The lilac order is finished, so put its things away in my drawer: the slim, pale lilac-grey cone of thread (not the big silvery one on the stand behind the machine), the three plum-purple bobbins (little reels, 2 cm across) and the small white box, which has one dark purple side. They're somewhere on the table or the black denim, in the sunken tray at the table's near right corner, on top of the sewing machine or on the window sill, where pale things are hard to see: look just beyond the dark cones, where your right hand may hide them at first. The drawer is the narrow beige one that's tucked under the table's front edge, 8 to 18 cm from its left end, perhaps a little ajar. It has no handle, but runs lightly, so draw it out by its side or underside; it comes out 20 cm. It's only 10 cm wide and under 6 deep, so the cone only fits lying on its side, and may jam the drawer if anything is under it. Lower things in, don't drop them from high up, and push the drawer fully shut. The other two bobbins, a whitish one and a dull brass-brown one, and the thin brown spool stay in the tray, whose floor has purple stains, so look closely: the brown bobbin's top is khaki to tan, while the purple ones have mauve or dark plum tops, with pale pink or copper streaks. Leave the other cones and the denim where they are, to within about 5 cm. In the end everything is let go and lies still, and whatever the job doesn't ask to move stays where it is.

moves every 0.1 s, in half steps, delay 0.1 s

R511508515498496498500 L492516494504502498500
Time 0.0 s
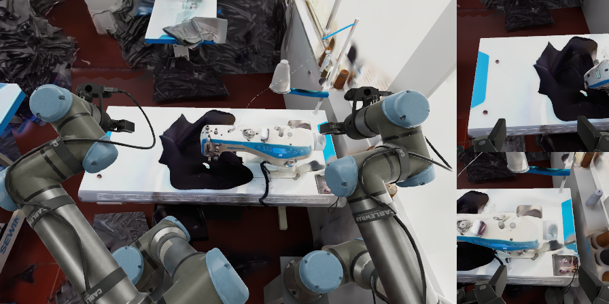C557 R591666370498587549600501501088 L416670371504588547600497497088

R523516529496490498500 L484532489508504498500
R547534558492482496500 L467566476514508497500
R563544577490476494500 L455586470518512497500
R582556598486470491495 L444610459524514495500
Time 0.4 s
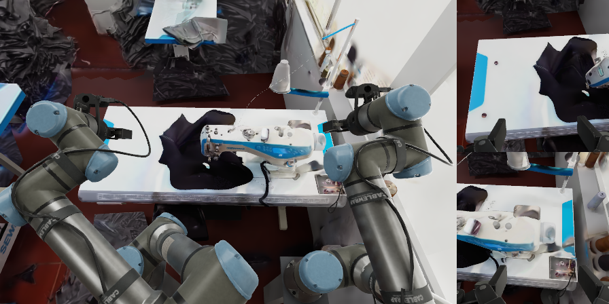C557 R596671376496589545600500509088 L412677369507585552600496494088

R585560604484466491495 L440616457528516493500
R591562610484464491493 L438622455528516493500
R589562608484466489500 L436622455528516493500
R589562608486466489500 L438622455528516493500
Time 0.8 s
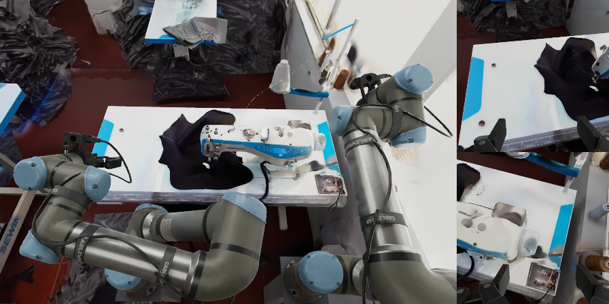C557 R611682395493593535595496530082 L402699361516575564598493483088

R589564608484466489500 L436622455528516493500
R589564608484464491495 L438622455528516493500
R589562608484466491495 L438624453528516493500
R589564608484466491493 L438624453528516493500
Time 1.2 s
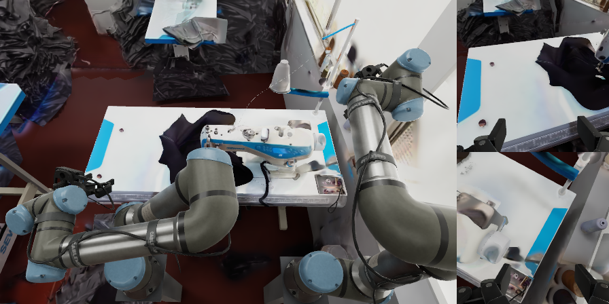C557 R628693415492597524586494550078 L390721353526561574596493472088

R589564608484466491500 L438624453526516493500
R591564608484464489500 L438624453526516493500
R591564606484466489500 L438624453528516493500
R589566606484466489500 L440626455528516493500
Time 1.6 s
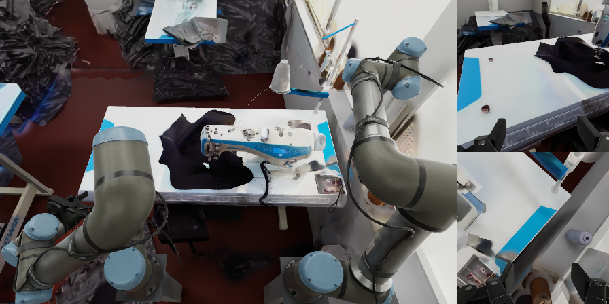C557 R644705434494599513573495568073 L379744344536547581592495461088

R589568604484466491500 L438626457528516493500
R580578596486470491494 L447628472524516493500
R574590585488472493494 L455632484522514495500
R549598558492482496494 L478618509514510497500
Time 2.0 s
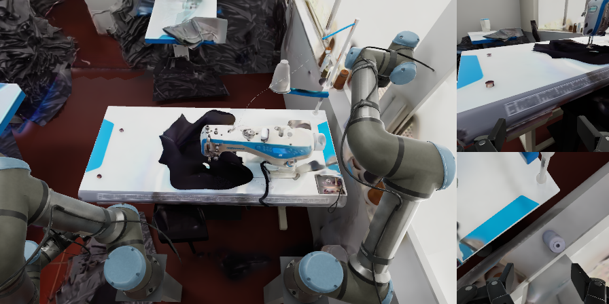C557 R659718453498600503557498582070 L368767338546531583588498452088

R534598538494488498500 L489602524508506498500
R511578515 L501568530
R506558506 L501548524
R502528500 L501520514
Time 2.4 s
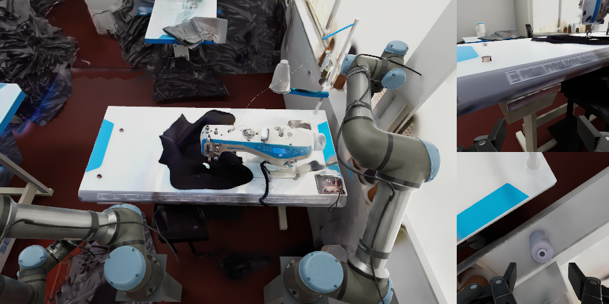C557 R665733459500600500551500586067 L366784341550526583586500449088

R502514500 L500508506
hold
hold
hold
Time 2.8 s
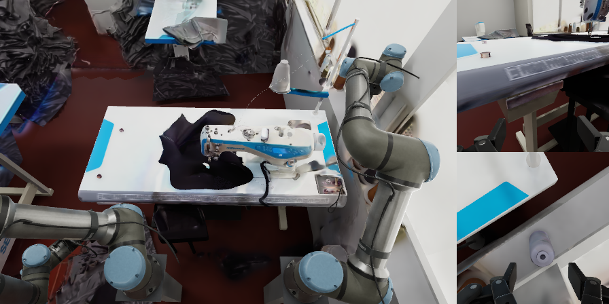C557 R665736459500600500551500586067 L367785343550526583586500449088

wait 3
L503504514
L507506528
L510508542
L512506545
L512506539
L515506533
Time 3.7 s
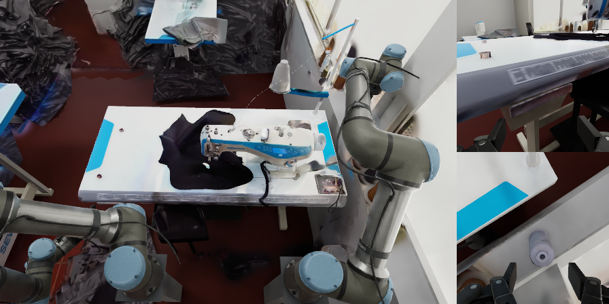C557 R665736459500600500551500586067 L368787349550526583586500449088

L515504517
L516502505
L508500490
L505500484
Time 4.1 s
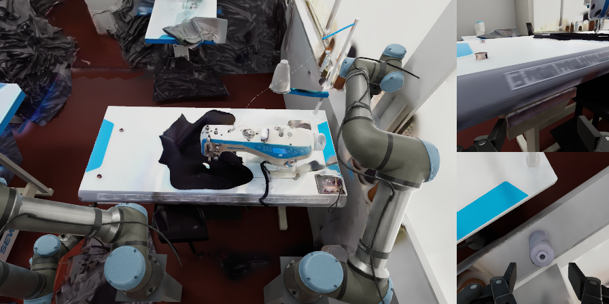C557 R665736459500600500551500586067 L370787352550526583586500449088

L501500468
L500500454
L501500432
L502500422
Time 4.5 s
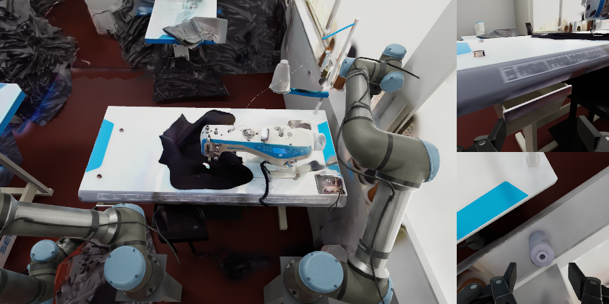C557 R665736459500600500551500586067 L370787346550526583586500449088

L502500412
L502500412
L502500412
L502500412
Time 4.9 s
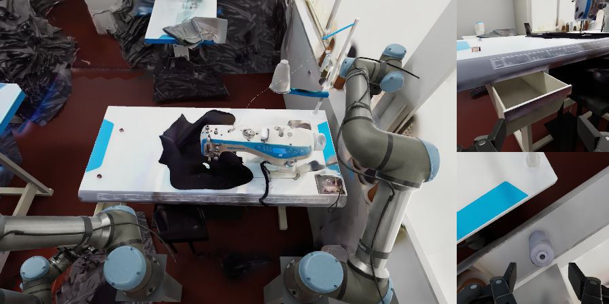C557 R665736459500600500551500586067 L370787330549526583586500449088

L502500412
L500500410
L500500414
L502500416
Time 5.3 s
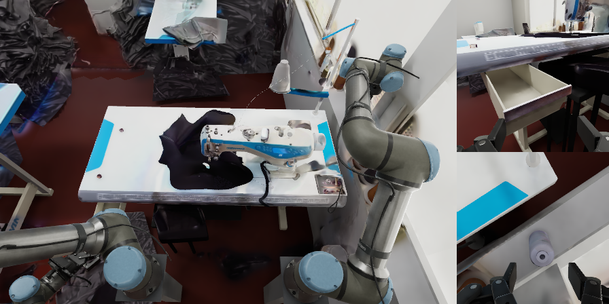C557 R665736459500600500551500586067 L370787314549526583586500449088

L501500436
L502500450
L501500478
L502500490
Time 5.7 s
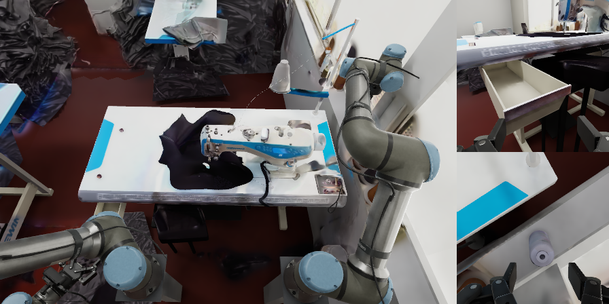C557 R665736459500600500551500586067 L369787303549526583586500449088

hold
hold
R500516500
R502532500
R502550500
